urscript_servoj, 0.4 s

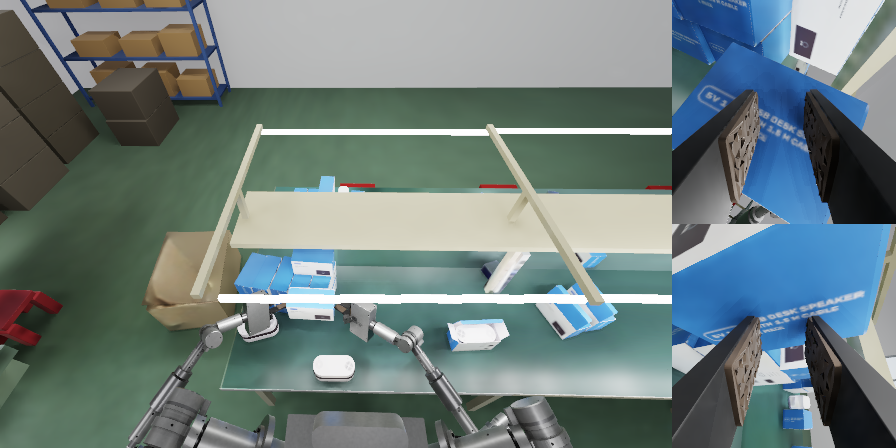R joints 110 -105 -105 -98 40 35 -98, 460 48 293, 60 77 -23, 39 -2 92, 25. L joints 91 83 -84 -115 -69 40 -72, 466 261 295, 55 -77 -32, 47 -3 88, 25. Camera -63 32 1364, 66 2 -75, 2 -100 -1
servoj([1.9213, -1.8310, -1.8297, -1.7068, 0.7000, 0.6162, -1.7114]) # right
rq_move(174) # right
servoj([1.5854, 1.4523, -1.4630, -2.0129, -1.1992, 0.7009, -1.2555]) # left
rq_move(175) # left

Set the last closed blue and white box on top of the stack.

servoj([1.9621, -1.8296, -1.8184, -1.6673, 0.7194, 0.6133, -1.7147]) # right
rq_move(177) # right
servoj([1.5408, 1.4423, -1.4699, -1.9728, -1.2276, 0.7129, -1.2454]) # left
